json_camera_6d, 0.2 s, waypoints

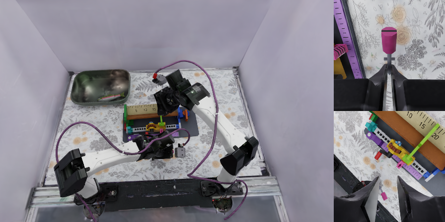R -25 -3 807, -60 14 79, 67 -45 59, 31. L -30 205 894, 36 28 89, 1 95 -30, 5. Camera 966, 1 -48 -88
{"right": {"position": [-0.025, -0.003, 0.807], "rotation": [-0.438, -0.881, -0.178, 0.669, -0.451, 0.590], "gripper": 0.031}, "left": {"position": [-0.030, 0.205, 0.894], "rotation": [0.931, -0.120, -0.344, 0.012, 0.953, -0.301], "gripper": 0.005}}

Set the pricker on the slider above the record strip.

{"right": {"position": [-0.025, -0.003, 0.807], "rotation": [-0.438, -0.881, -0.177, 0.669, -0.451, 0.591], "gripper": 0.032}, "left": {"position": [-0.028, 0.160, 0.891], "rotation": [0.860, -0.185, -0.475, 0.094, 0.974, -0.208], "gripper": 0.000}}
